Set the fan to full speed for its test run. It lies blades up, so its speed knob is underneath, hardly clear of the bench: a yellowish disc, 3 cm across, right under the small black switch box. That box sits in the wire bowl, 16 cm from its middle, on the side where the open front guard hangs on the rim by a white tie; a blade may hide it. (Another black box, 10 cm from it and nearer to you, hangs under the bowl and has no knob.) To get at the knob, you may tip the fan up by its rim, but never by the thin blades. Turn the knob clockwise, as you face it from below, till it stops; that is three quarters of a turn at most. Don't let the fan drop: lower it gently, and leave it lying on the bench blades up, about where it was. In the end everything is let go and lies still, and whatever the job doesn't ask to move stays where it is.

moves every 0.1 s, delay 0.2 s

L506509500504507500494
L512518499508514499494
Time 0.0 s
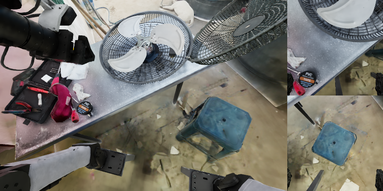C563 R607566283509588547598501481094 L445568316512589544597498478094

L520527499514523499489
L527524501522530497492
L534524506528536496486
L539525510531541496490
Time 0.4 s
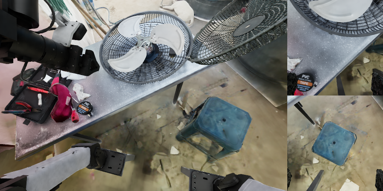C563 R607566283509588547598501481094 L447578314516589543595498468083

L542525513533544496485
L544524515535546495489
L545522516537547495484
L546521515538547494489
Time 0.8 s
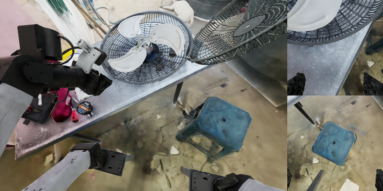C563 R607566283509588547598501481094 L456594312536580549578503437065

L545517516539546494486
L545517516537546494491
L543515516535543494488
L542512514533541494492
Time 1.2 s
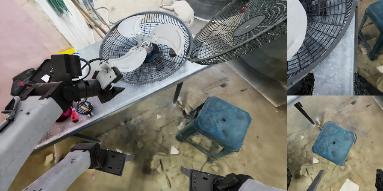C563 R607566283509588547598501481094 L467609315559566547548519414045

L538506512530534494492
L534504510526529494500
L527500506519520495500
L522498503513514495500
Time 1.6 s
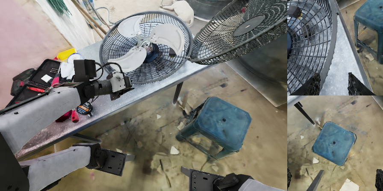C563 R607566283509588547598501481094 L477618320575555537518537409033

L515494500509509496500
L511495497506507496500
L508496495503506496500
L508497493502506496500
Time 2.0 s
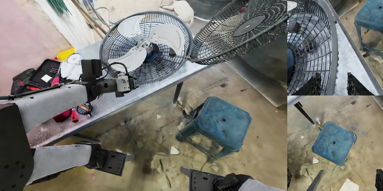C563 R607566283509588547598501481094 L481619323579550536509548413032

L508499492501505496500
L507499492500505497500
L506500493500504497500
L504499496500503498500
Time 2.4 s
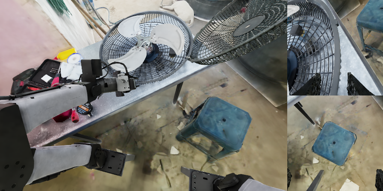C563 R607566283509588547598501481094 L482618323580548536509550414032

L502499497
hold
hold
hold
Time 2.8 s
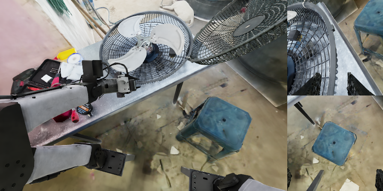C563 R607566283509588547598501481094 L483618321583546533507550414032

hold
L508509505
L515515509
L514515510
L510513514500496501500
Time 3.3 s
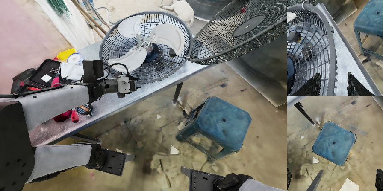C563 R607566283509588547598501481094 L485619321583545531505550414032

L507509518501495501500
L508511518501495501500
L506509516500494502500
L505509514499494502500
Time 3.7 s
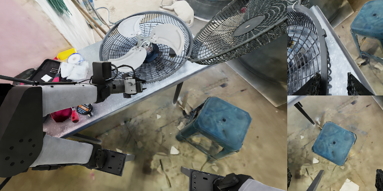C563 R607566283509588547598501481094 L490623322585544529503550413032

L503507513499494502500
L503508513499495502500
L503508513498495502500
L502506512498495502500
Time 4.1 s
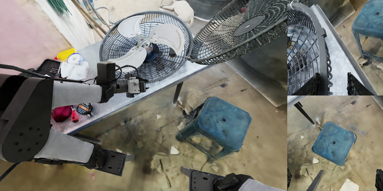C563 R607566283509588547598501481094 L493626324585544530503551414032

L502506512498495502500
L502506512498495502500
L502505512498495502468
L502505512498495502468
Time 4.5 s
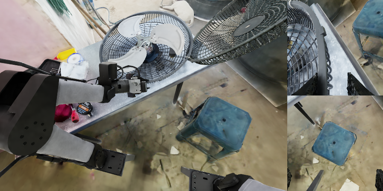C563 R607566283509588547598501481094 L493627325585544530504551414032

L501510505495496502487
L501510500495498503491
L501510500495498503491
L501510500495498503491
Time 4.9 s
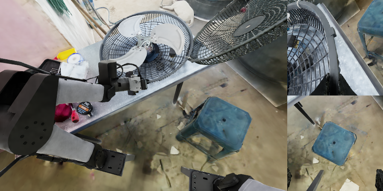C563 R607566283509588547598501481094 L493625327584543533506553415010

L501510500495498503491
L501510500495498503491
L501510500495498503491
L501510500495498503491
L501510500496498503491
L501510500495498503491
L501510500495498503491
L501510500495498503491
L501510500495498503491
L501510500495498503491
L501510500495498503491
L501510500495498503491
L501510500496498503491
R488506506504497498500 L500502500496499502491
R476513512509495496500 L500495501496500501491
R471512514511494495500 L499491501496500500491
R469502520516494492492 L500486502494500501491
R471497526520494490492 L500481503493500501491
R474499526518494492495 L500479503493500500491
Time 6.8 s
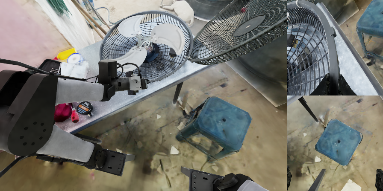C563 R599574284506587549599501486092 L493625327584544532506551414009

R474500527519494493495 L502472504493498500492
R475499529521494493495 L504464504494497499492
R475500526519495494500 L505461505495497499493
R473497528520494493495 L507454505495496498493
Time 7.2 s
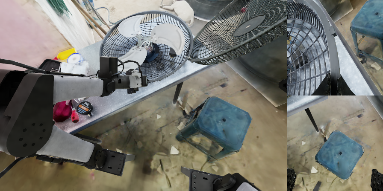C563 R589579289507580559600496493083 L493625327583549527505542409007

R474496530521494492495 L509450505495494498493
R477497527520496493500 L510450504496494498493
R479496527520497493500 L512444505495492497494
R479494530521497492500 L514438506495490496494
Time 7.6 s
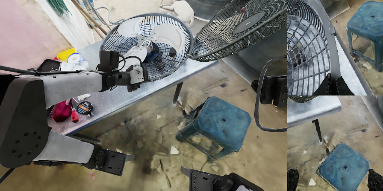C563 R578586295504572569600492502078 L495621327580554525507533406007

R480493528520497493500 L514437507496490495494
R480493528521497493491 L515429509496489494494
R480491530523498493491 L515422511496487493494
R486487524520499494500 L511428512498489493494
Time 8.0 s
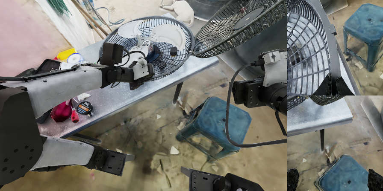C563 R569592301501564577599487509075 L498615326577559523511523403007

R490482522518500495500 L509430511500489493494
R488481526520499494500 L508425514500487493494
R489484521517499496500 L506430513502488493494
R483493523517498496500 L507422515501486492494
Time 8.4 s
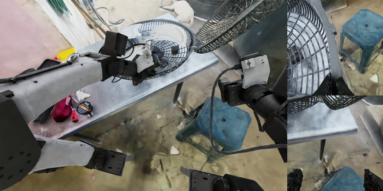C563 R562595307500555583597481512069 L502608326576562521517513402007

R492489519515500497500 L504427516504488491494
R494488516512500498500 L503430516505488491494
R496485515512501498500 L503430517505488490494
R487490522516498497491 L505420521503486490494
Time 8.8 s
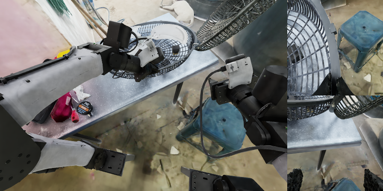C563 R557598311497548588596477516069 L504603325573565520520507402007

R487495519513498498491 L504421521503487490494
R492494514510500499500 L502428522505487489494
R490487519515499497500 L503424526505486489494
R491484517515499498500 L503427526506487489494
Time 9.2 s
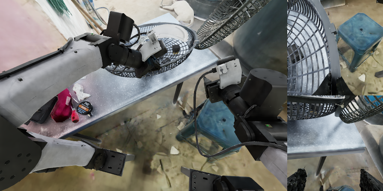C563 R553601314496544590595474517061 L506598325572567518523502403007

R493489513511499499500 L502428526507487489494
R494487512511500498500 L502428525507486489494
R495483512511500498500 L501430525508486489494
R496488509509500499500 L501431524508486488494
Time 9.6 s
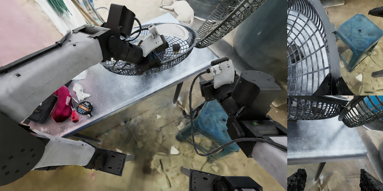C563 R550601317494538592594472518061 L507595326572568517524499403007

R490494515512498497500 L501424529506485488494
R491493514511499497500 L501425529506485488494
R492493512509499498500 L500427528506485488494
R499483507509501499500 L498433524508486488494
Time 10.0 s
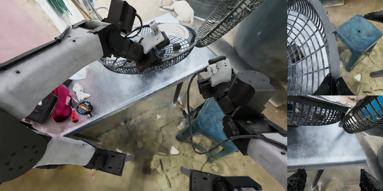C563 R548602320493534594594470518061 L508593327571568516525496403007

R491485516514498497500 L499423529506484488494
R491489515512498497500 L499423529506484488494
R492491511510499498500 L498426528506484488494
R497485505509500499500 L496432524508485488494
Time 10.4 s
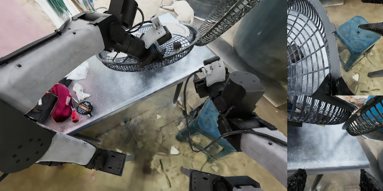C563 R546604323492531595593468519061 L509590329571569514526494404007

R494483509512499498500 L496428526507484488494
R494487508510499498492 L496428526507484488494
R495490507508500498492 L495430525508485488494
R490493515511498497495 L495424530506484487494
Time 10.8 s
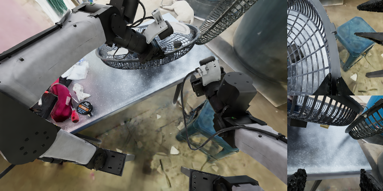C563 R544604325490528596592466519059 L510588330571570513526492404007

R491492514511498498500 L495424529506484487494
R493492511509499498500 L494427527507484487494
R497480507510500499500 L492432523508485487494
R489482516514497498500 L492424530506485487494
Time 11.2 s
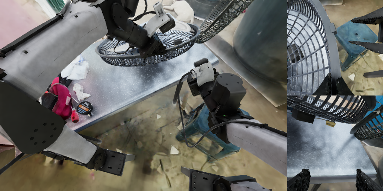C563 R542608327489527596591464521052 L511586332570570512527489404007

R489486515513498498500 L493424530506484487494
R491488513511498498500 L492427528506485487494
R491479515513498499500 L490429527507485487494
R494474513514499499500 L489431525508485488494
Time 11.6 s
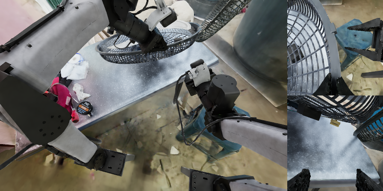C563 R540611329487525596590462522052 L512583334570570511528487405007

R494479512511499500500 L488433524508485487494
R488481522514497499500 L487429530507486487494
R489480521513497499500 L488429529507486487494
R490481518512498499500 L487431527507486487494
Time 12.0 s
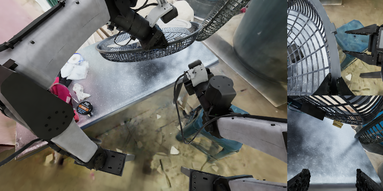C563 R539611331486521597589460521052 L512581335570571510529485405007

R488477520514497499500 L486432529507486487494
R489475519514497499500 L487434528508486488494
R486482524514497498500 L487432530507486488494
R488481517513497499500 L486436528508487488494
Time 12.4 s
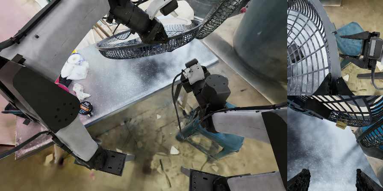C563 R537612335485518597588458521052 L512578338571570508530481406007

R487481521512497500500 L485436528508487489494
R489480521511498500500 L485438528508487489494
R489480523510498501500 L484439527508487489494
R489483520509498501500 L484442526509487489494
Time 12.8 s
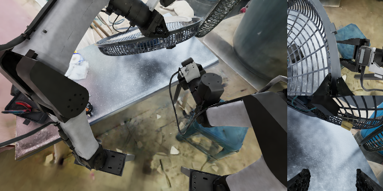C563 R535614340484515598587455521052 L513575340571570507530478407007

R491485517507499501500 L484443525510487489494
R491486515507499500500 L484444525510488489494
R492485515507499500500 L484445525510488489494
R492488515506499500500 L483445525510488489494
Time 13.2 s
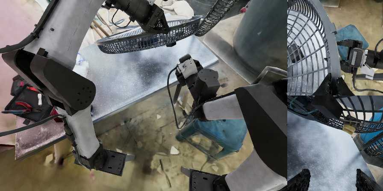C563 R533613344483512598587455521052 L513572342571570505531476408007

R493489514506499500500 L483446524510488489494
R493489512505499500500 L484447523510488489494
R494489509505499500500 L484449522511488490494
R494489507505500501500 L484451521511488490494
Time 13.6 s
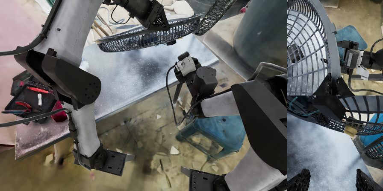C563 R532613347482511598587455521052 L513571343572570504531474408007

R494490506505500501500 L484451521511488490494
R495490506505500500500 L484451521512488490494
R496489506505500500500 L484451521512488490494
R498488506505500500500 L485453519511488491494
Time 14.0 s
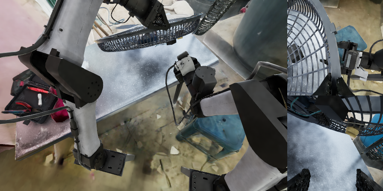C563 R531613348482511598587455521052 L513570343572569504531474409007

R499490504504500501500 L488457517512489493494
R500494502 L491460514511491493494
R500498500 L496465510511494494494
L501468505512497495494
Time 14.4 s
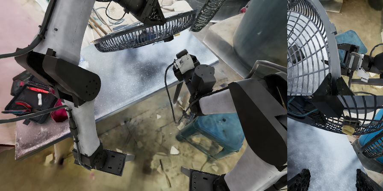C563 R531611349481507598587454520052 L509567346574567509536472411007

L506472500512501496494
L508474496512504497494
L508476493512506497494
L508476493512506497494
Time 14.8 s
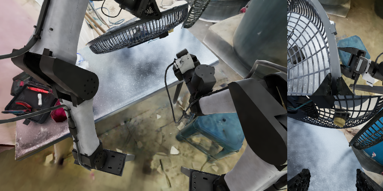C563 R531610349481506598587454519052 L507565350573566515544471415007

L508479493511506497493
L508480493510506497493
L508481493510506497493
L507483494509506497493
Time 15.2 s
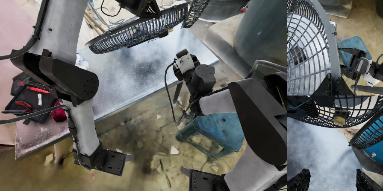C563 R531610349481506598587454519052 L506564351573566517545473415007

L507486496508506497493
L508489498507506497493
L509491500507506497493
L509492501507506496492
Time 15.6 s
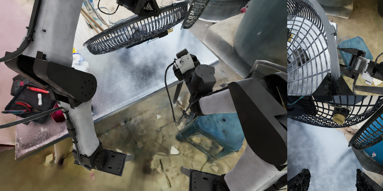C563 R531610349481506598587454519052 L506562349572566519545475415008

L509492501506505496492
L509491502506505496492
L508491502506504496492
L508491502505504496492
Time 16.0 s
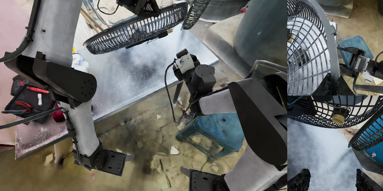C563 R531610349481506598587454519052 L506562349572567518544476414008

L508491503505503496492
L508491504505503495492
L507491505505502495492
L507491505504502495492
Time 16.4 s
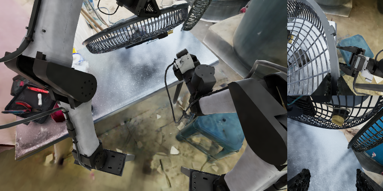C563 R531610349481506598587454519052 L506562348572567518543477413008

L506491506504502495492
L506492506504501496492
L506492506504501496492
L506492507504501496492
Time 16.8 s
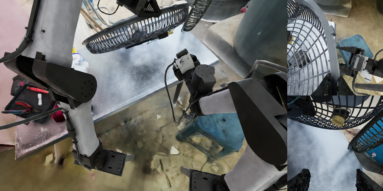C563 R531610349481506598587454519052 L506562348572567517542477412008

R495499514505501500500 L506492507504501496492
R490498528511502500500 L506492507504501496492
R489495532513502500500 L506492507504501496492
R490485535518503500500 L506492506504501496492
R494475533520504499500 L506492507504501496492
R494473533521504499500 L506493507504501496492
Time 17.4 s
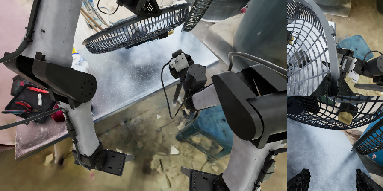C563 R527615356482503598587454517052 L506562348572567517542477412008

R497478521515503499500 L506493507504501496492
R498482516513503499500 L506495508504501496492
R499483515512503499500 L505495508504501496492
R499485517512502499500 L505495508504501496492
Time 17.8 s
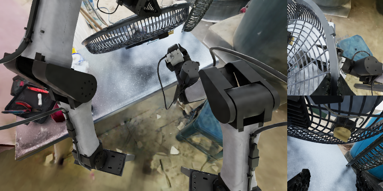C563 R525612366484489598587452509052 L506561347573566517542477412008

R499488514510502499500 L505495508504501496492
R499489511509502499500 L505495508504501496492
R500489510508502499500 L506495508504501496492
R499489510508502499500 L506495508504501496492
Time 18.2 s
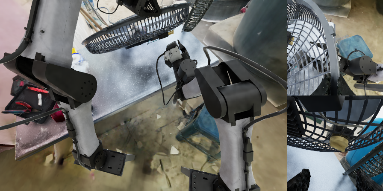C563 R524610371486482597587451503052 L506561347573566517542477412008

R499490510507501499500 L505495508504501496492
R499491509507501499500 L505495508504501496492
R500493506506501499500 L506495508504501496492
R500494503505501499500 L506495508504501496492
